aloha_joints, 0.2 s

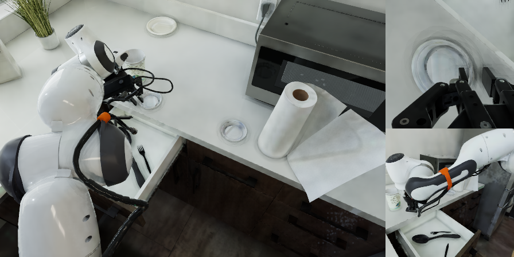R joints 38 49 4 -67 -29 112 11, 625 427 19, 24 -31 -92, -62 68 -39, 27. Camera 149 -121 799, 50 31 -81, 53 -85 0
[0.671, 0.858, 0.075, -1.172, -0.507, 1.960, 0.200, 0.30]

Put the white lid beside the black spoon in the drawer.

[0.675, 0.835, 0.063, -1.226, -0.529, 2.006, 0.239, 0.30]
